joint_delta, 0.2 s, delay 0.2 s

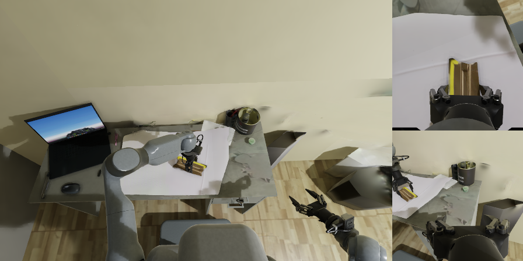R joints 41 -55 -66 123 56 -33 -51, 291 -461 231, 75 30 -59, 35 -94 -3, 89. L joints 142 79 -80 -71 -45 19 54, 500 11 14, -11 -15 -98, -93 36 5, 76. Camera 77 9 1194, 49 -1 -87, -1 -100 0

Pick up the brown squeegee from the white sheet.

R504503494513507490511461 L491495496491501505506460
